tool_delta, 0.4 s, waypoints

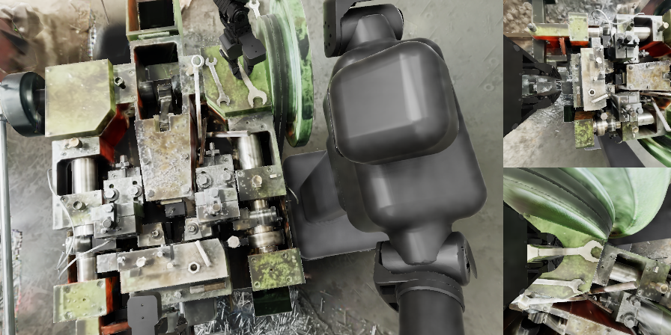R -27 897 518, 10 98 -18, -88 0 -48, 18. L -170 772 -154, -1 98 21, 100 0 7, 26. Camera 913, 0 97 24, 100 0 0

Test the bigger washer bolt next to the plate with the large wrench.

R500500500500499500513 L500500500500500500501
